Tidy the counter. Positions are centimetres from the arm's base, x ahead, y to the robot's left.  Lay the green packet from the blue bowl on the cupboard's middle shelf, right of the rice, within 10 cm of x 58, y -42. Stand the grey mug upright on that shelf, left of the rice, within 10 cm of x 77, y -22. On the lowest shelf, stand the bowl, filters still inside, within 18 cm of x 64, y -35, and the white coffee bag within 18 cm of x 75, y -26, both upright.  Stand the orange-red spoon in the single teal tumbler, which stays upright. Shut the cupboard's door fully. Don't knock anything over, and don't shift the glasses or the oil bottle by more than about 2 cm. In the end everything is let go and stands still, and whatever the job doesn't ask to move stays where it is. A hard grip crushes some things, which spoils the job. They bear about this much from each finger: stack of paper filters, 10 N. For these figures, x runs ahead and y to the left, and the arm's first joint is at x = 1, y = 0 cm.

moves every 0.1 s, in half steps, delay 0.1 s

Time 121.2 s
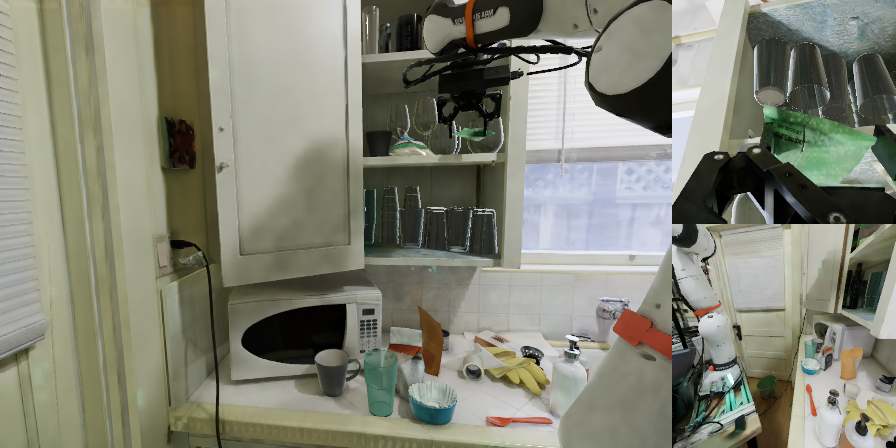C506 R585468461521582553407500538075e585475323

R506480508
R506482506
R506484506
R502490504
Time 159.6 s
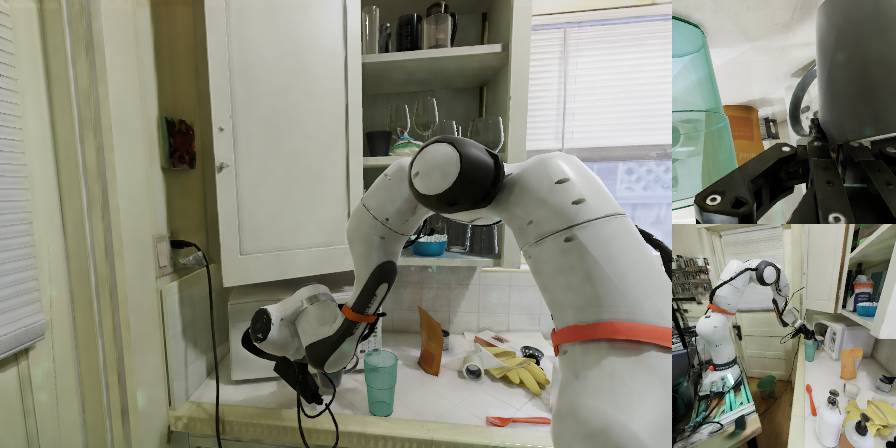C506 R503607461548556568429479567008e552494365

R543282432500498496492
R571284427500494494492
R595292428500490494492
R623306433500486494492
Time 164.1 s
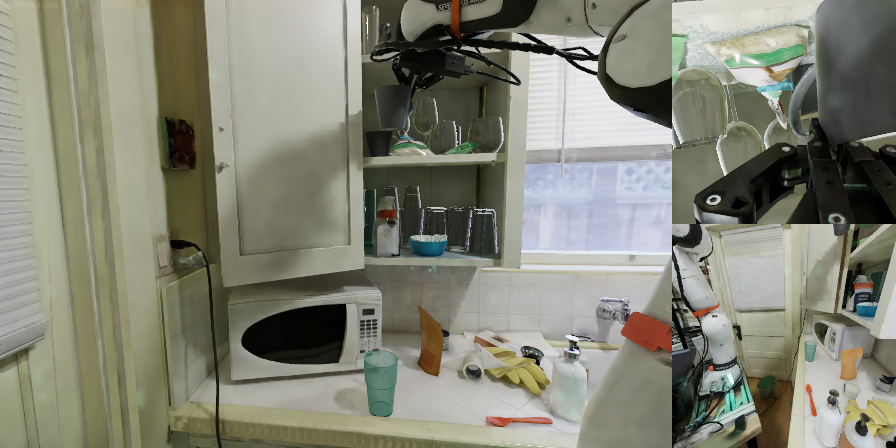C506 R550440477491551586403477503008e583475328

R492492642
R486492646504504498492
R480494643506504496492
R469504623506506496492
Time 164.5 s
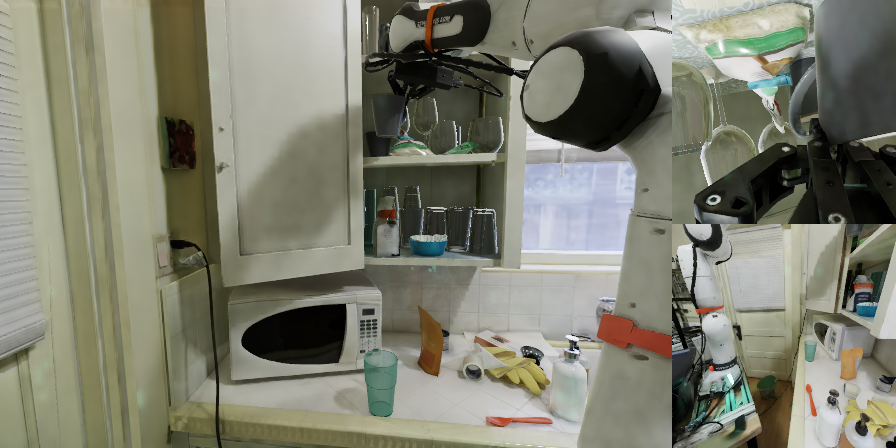C506 R547441495489551585403476502008e574478343

R464516603504506496492
R471522575502506496492
R482522555502506498492
R500522538502506500492
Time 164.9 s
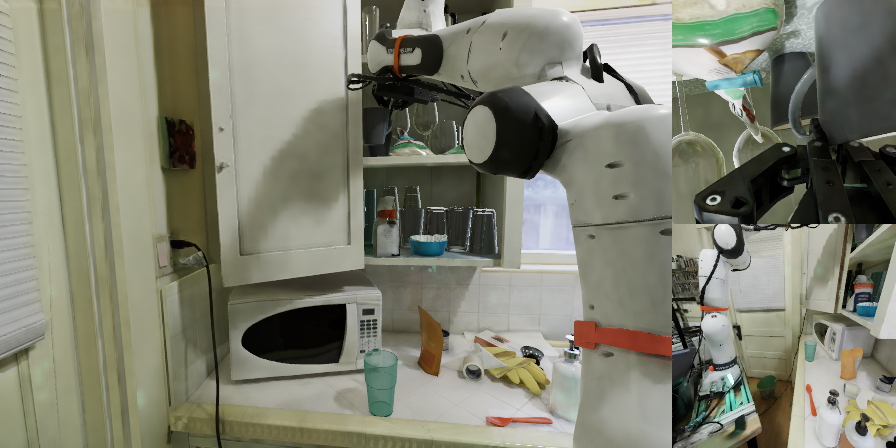C506 R539446505491550586402479502008e568483354

R507520526502506502492
R513520521502506504492
R513522519504506504492
R515524517504506506492
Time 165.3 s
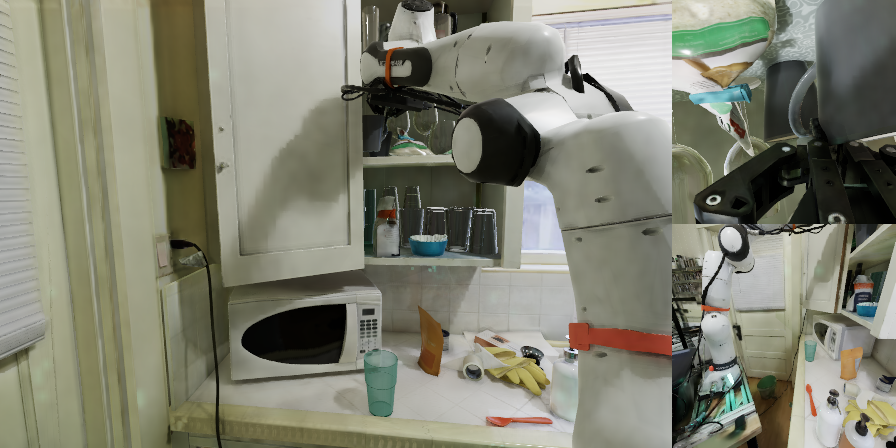C506 R537449508491551586402480502008e566484357

R515528515502506506492
R516522509502506506492
R518514505502506506492
R518508501502506506526
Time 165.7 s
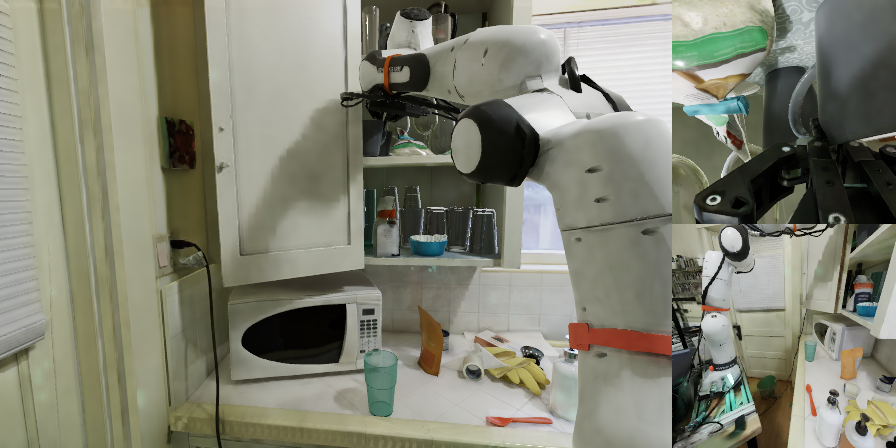C506 R537452510491551586402480501008e566484357

R520506499502508506526
R520506499502508506525
R520512499500506504515
R520518499498506502506
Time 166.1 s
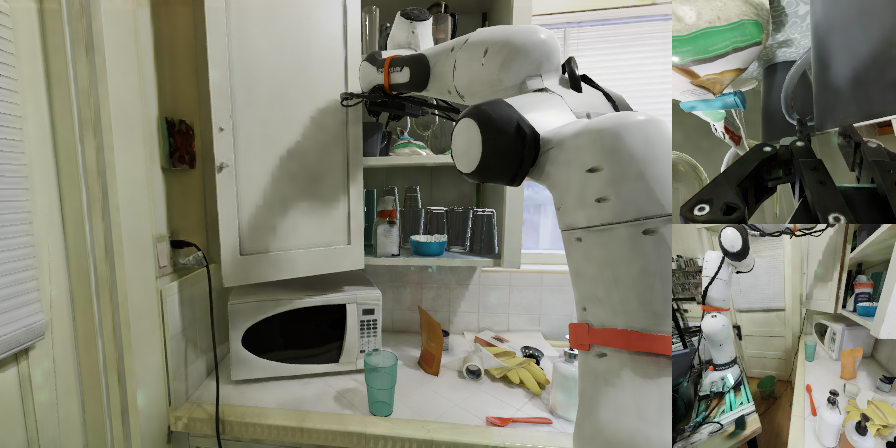C506 R537450510491549587402478502034e566484356

R516520499
R510518498
R502512498
R498506498
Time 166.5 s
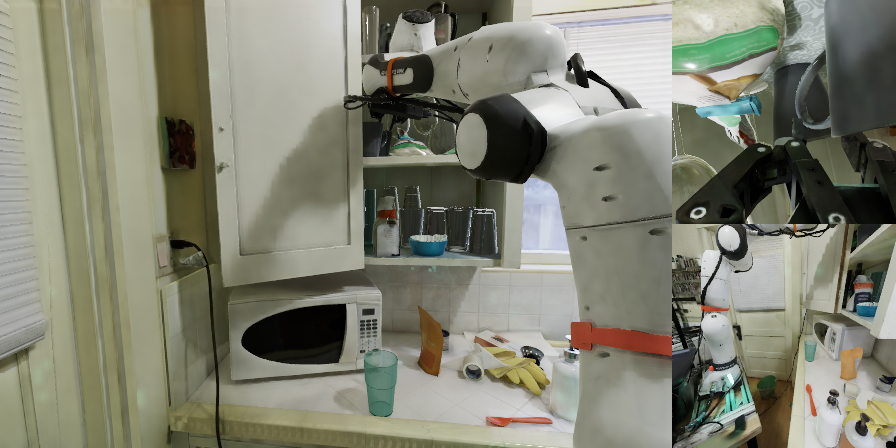C506 R540452510493550587403478505034e567483355

R494502498
R496498500
R496498500
hold
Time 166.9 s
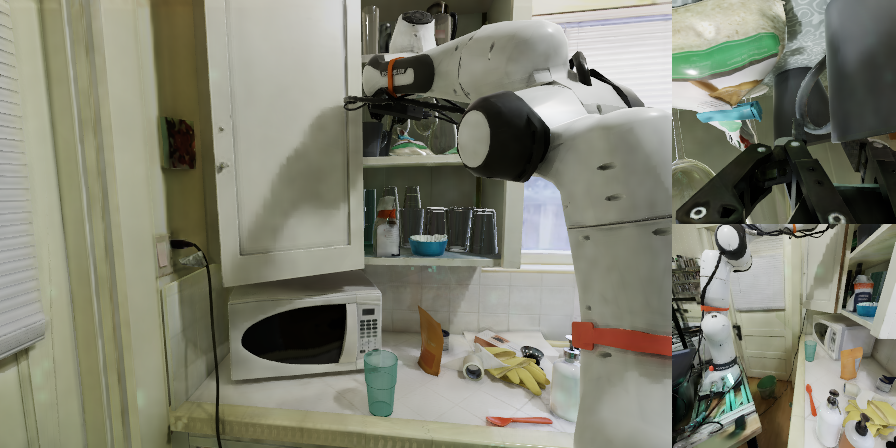C506 R539453509492550586403478504034e567483354

hold
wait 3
R500492492
R499484482504500498500
R498472460506500498500
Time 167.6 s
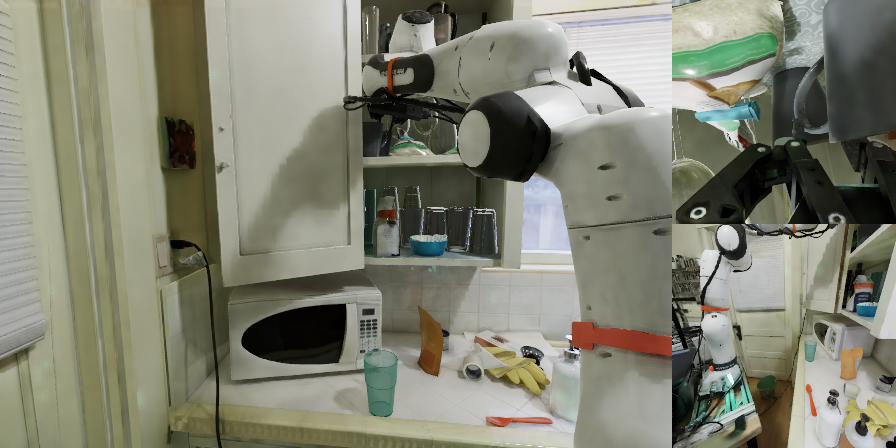C506 R539451509493549587402479504034e568482352

R494466442508500500500
R504474412
R515486389
R534504357498502502500
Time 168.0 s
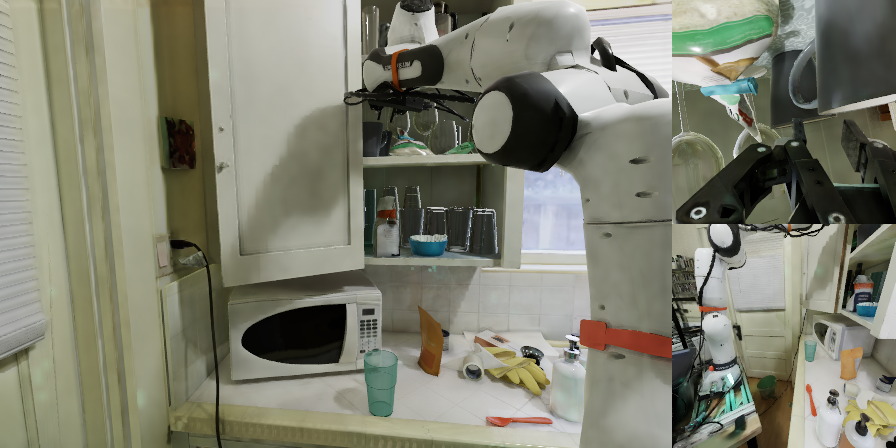C506 R540444498496545589402480506034e574478342

R549520334496506504500
R560550326492514508528
R566576327485520511528
R577614347479532515525
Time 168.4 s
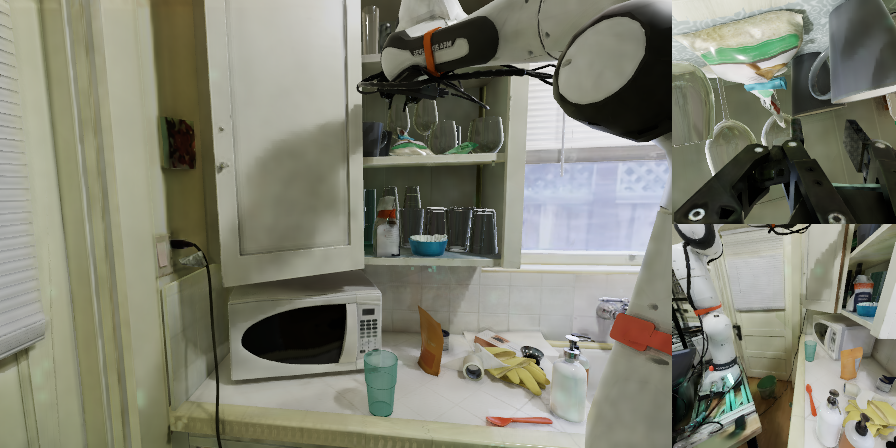C506 R546445479501545589403477512047e584475326

R586638370475544519515
R592664404473556523506
R595678428473564525500
R596684448473568527500
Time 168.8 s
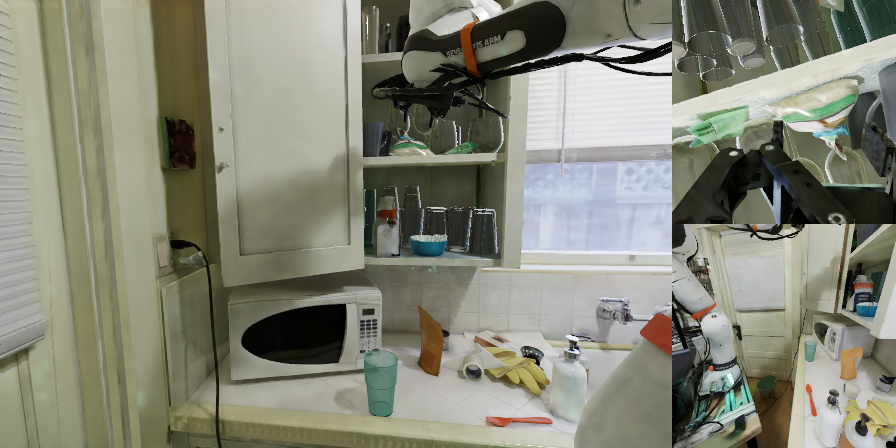C506 R559468461518558579415469542062e591476310

R596684456473572529500
R596678460473570531500
R594674460475570531500
R592672458475566533500
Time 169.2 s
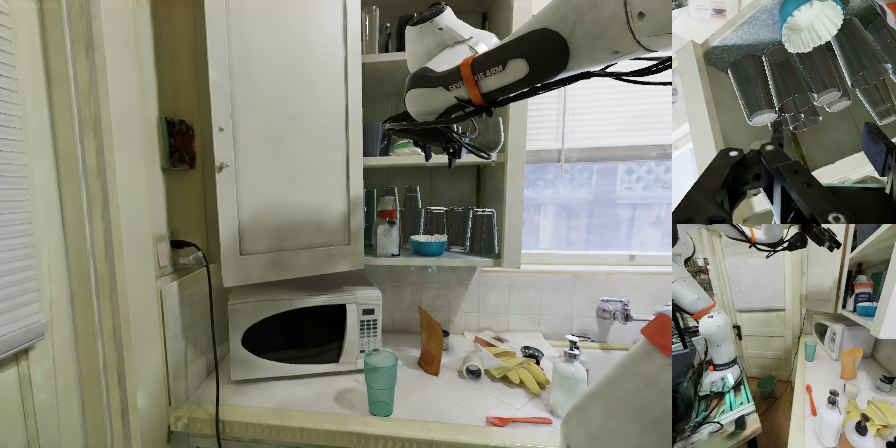C506 R572494456534570562439466572062e590476306

R588672456474564535500
R584674456474558539500
R582674457476554541500
R582676459476548541500
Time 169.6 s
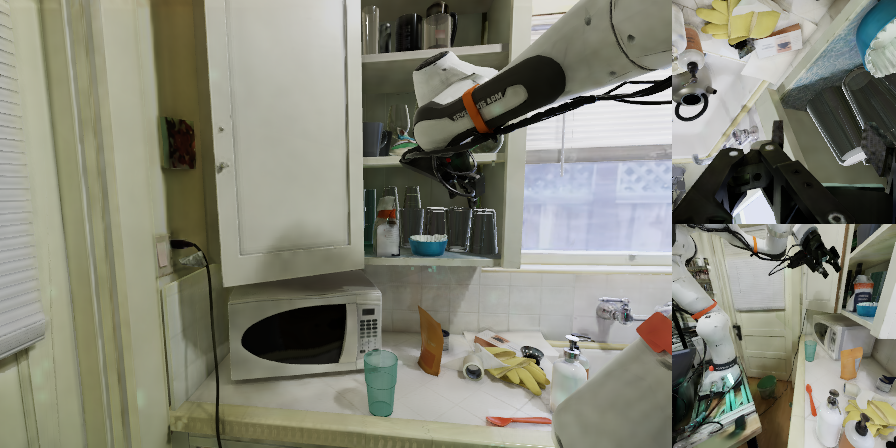C506 R585519450538582543468468589062e589476305

R580676461476544541500
R576674465478538541500
R573674469478532543500
R573674469478528543500
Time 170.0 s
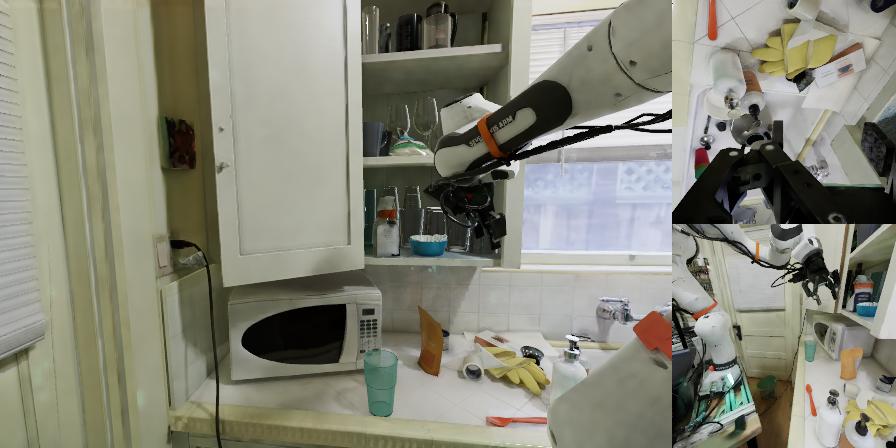C506 R597544443529592527490475596062e590476307

R573672469478524541500
R573672471476518539500
R571670473476514537500
R571672477477508533500
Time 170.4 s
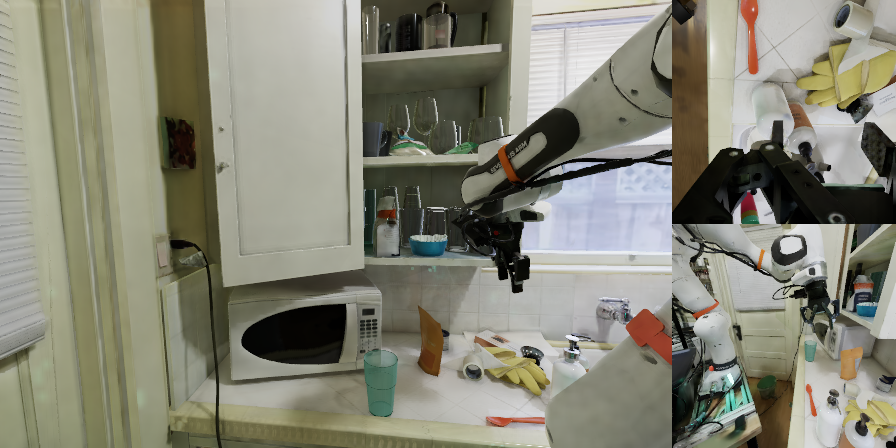C506 R606566438517597515502484599062e591476312

R571672481479504529500
R569676487481500525500
R569678489483498521500
R566680495485496515500
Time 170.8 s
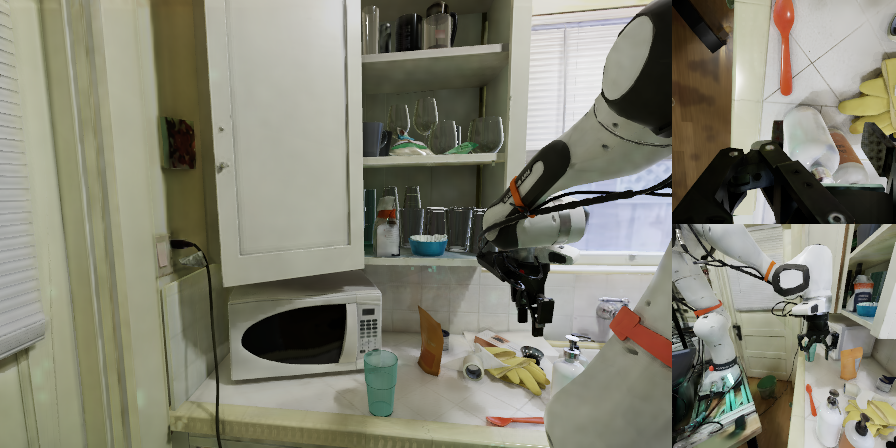C506 R616595433503600504504496600062e589476328

R564682499490494510500
R556672504492492506500
R552664508494492502500
R544644510496494498500
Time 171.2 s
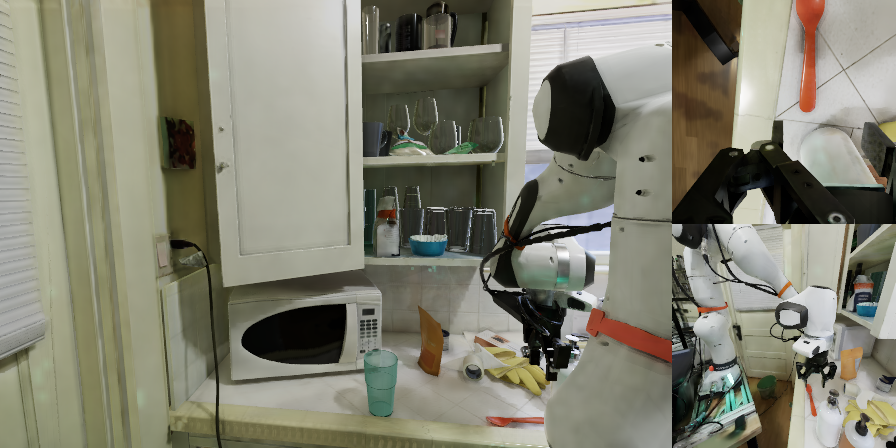C506 R621616431498600501501499600062e585479345

R539628514
R531604517
R527586519
R525564521
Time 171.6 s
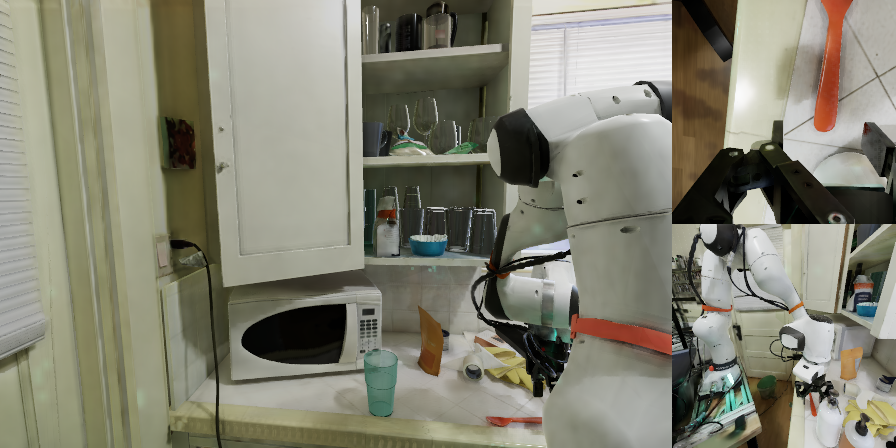C506 R623634430500600499499501600062e581485361

R525548521
R523528521
R521516521
R521506521
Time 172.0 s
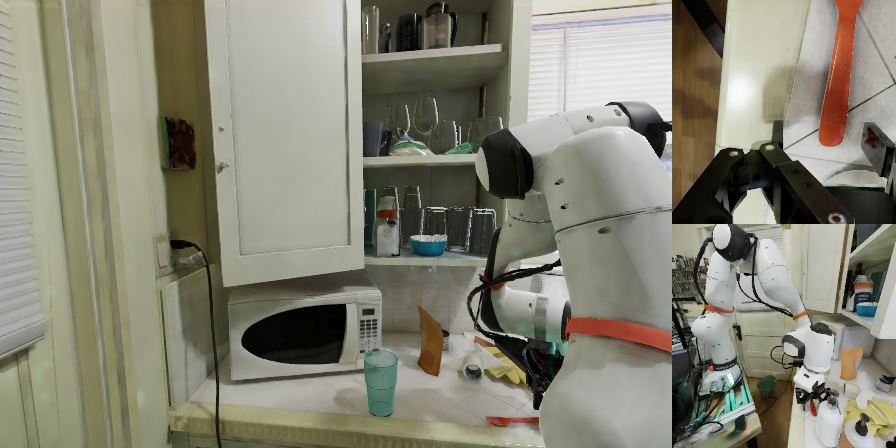C506 R623639430501600498498502600062e580489366

R519504519
R519502519
R517504517
R517504515
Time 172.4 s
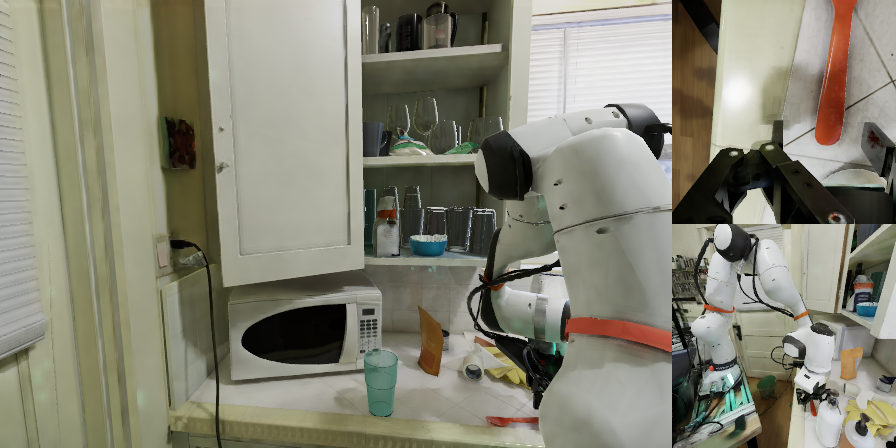C506 R625639432500600500499500600062e580489368

R512504509
R506504504
hold
R496500500
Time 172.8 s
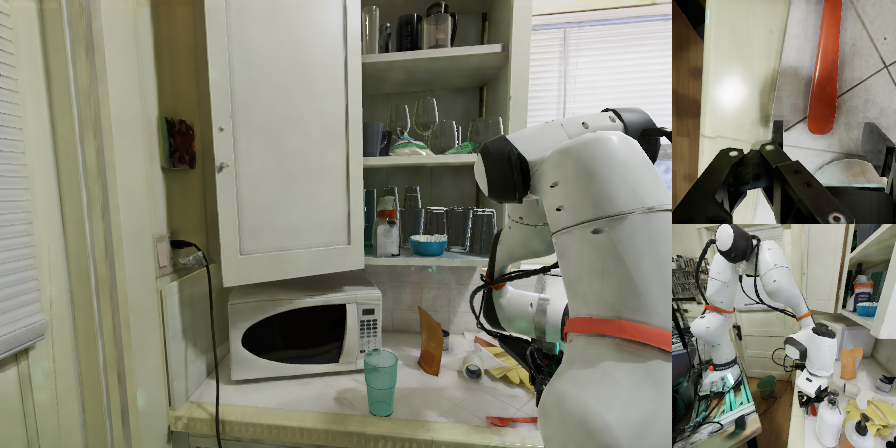C506 R626640433500600500499500600062e580490369

R496498498
R496496498
R496496498
R496496498
R496496498
R496496498
R496496498
R498496498
R498502498500500502494
R498506498500498502494
R498510498502498502495
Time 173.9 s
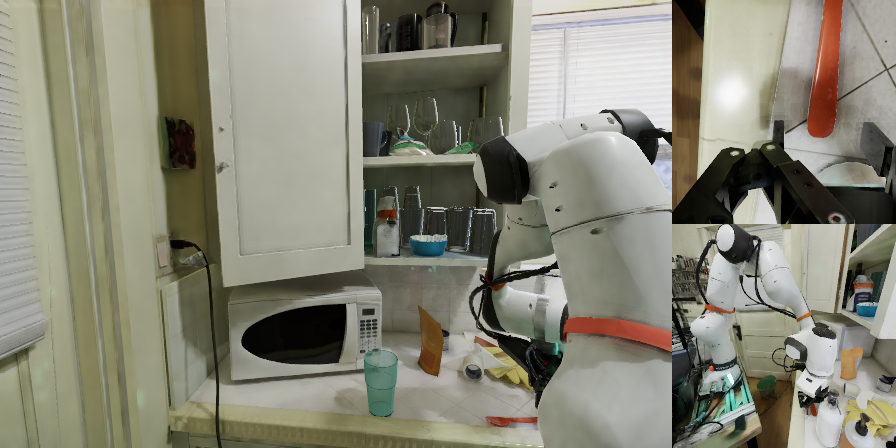C506 R626640433500600500499500600056e580490369

R500512500
R502512498
R504512498
R506512498
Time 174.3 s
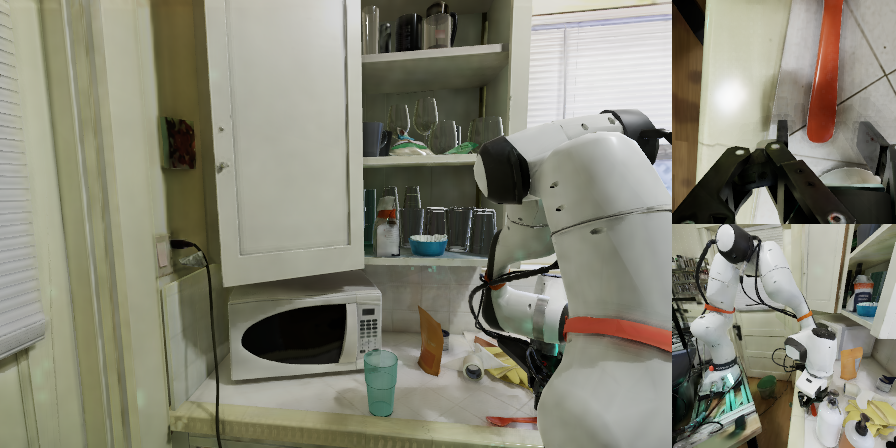C506 R625641433498600500499500600056e581491369

R506512498
R506512498
R506510498
R508510498
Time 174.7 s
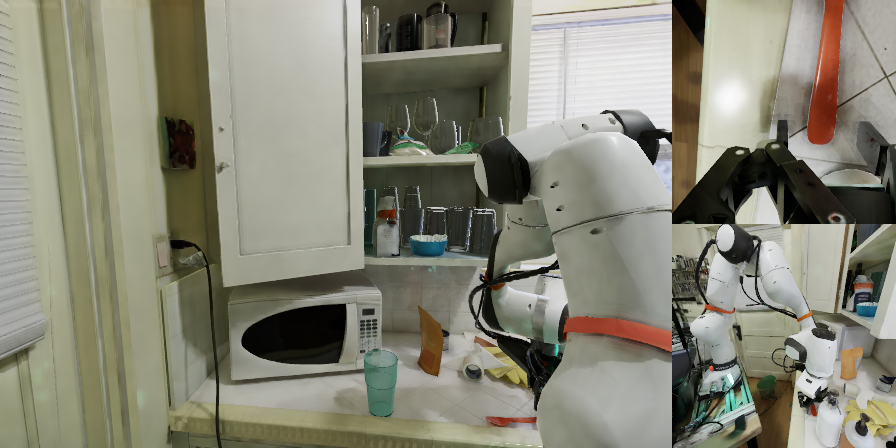C506 R625641433498600500498500600056e581491369

R508508500
R506504502
R502502502
hold
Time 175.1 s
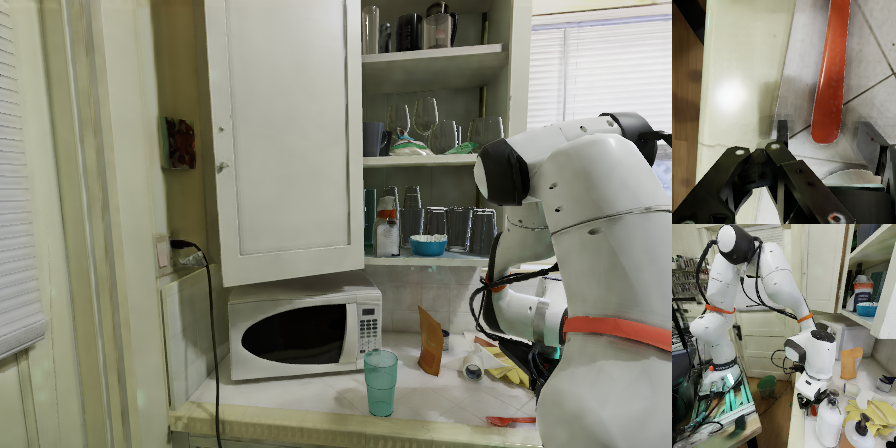C506 R626642432499600500498500600056e581491370

hold
hold
R500498500500500500460
R500498500500500500460
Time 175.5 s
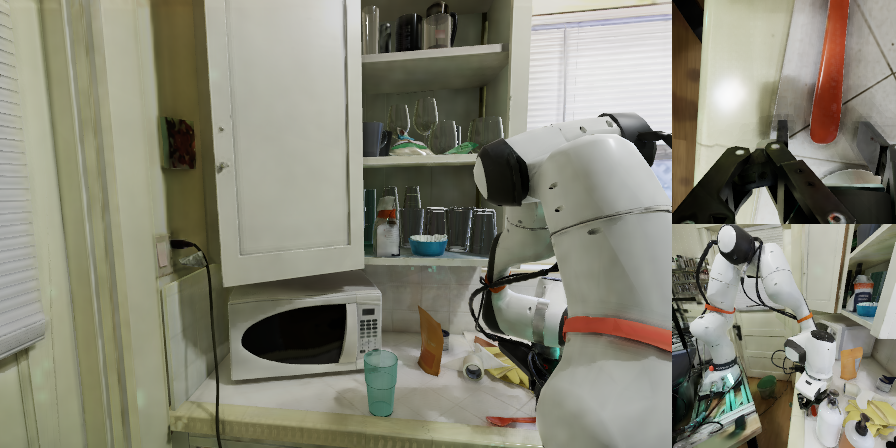C506 R626642433499600500498500600053e581491370

R500498500500500500460
R500498500500500500460
R500494498498500500467
R500496498498500500477
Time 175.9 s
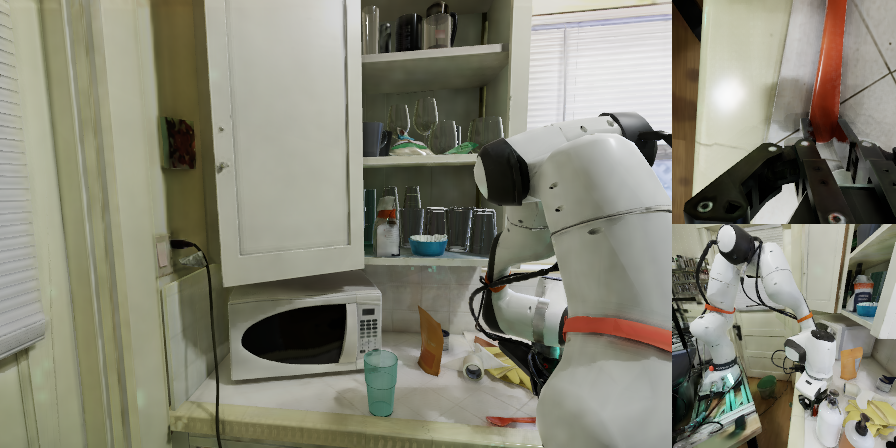C506 R626642433499600501498499600020e581491370

R500496498498500500480
R500496498498500500480
R500496498498500500480
R500496498
R500496498
R500496498
R498496496
R498496496
R498496496
R498496498
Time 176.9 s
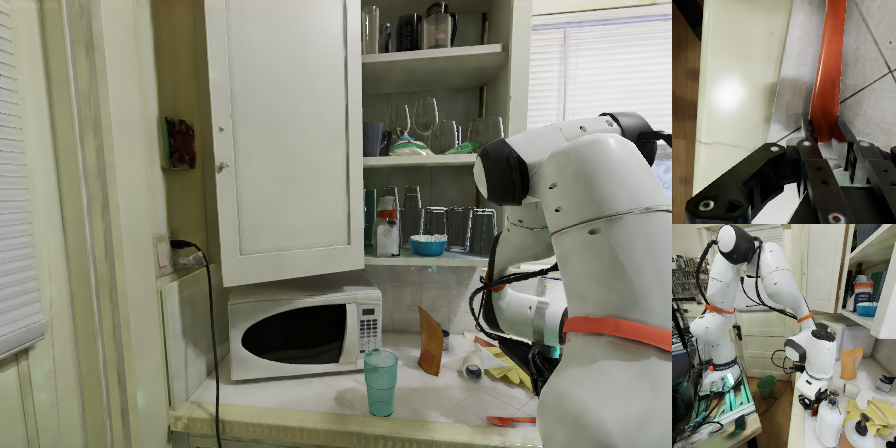C506 R626642433499600500497500600020e581491370

hold
hold
hold
hold
